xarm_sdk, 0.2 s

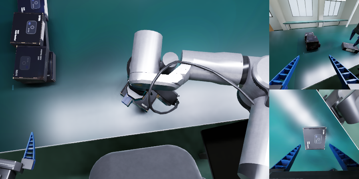R 349 -66 81, 1 0 -100, -74 67 -1, 101. L 246 307 150, 93 -28 -25, -28 -96 1, 101. Camera 140 -20 1037, 21 -3 -98, -13 -99 0
right.set_servo_cartesian([348.7, -66.4, 80.8, -179.6, 0.4, -132.0])
right.set_gripper_position(850)
left.set_servo_cartesian([246.3, 307.1, 150.1, 178.7, -75.7, -15.2])
left.set_gripper_position(850)

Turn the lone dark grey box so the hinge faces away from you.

right.set_servo_cartesian([347.3, -72.3, 49.3, -179.8, -0.1, -132.2])
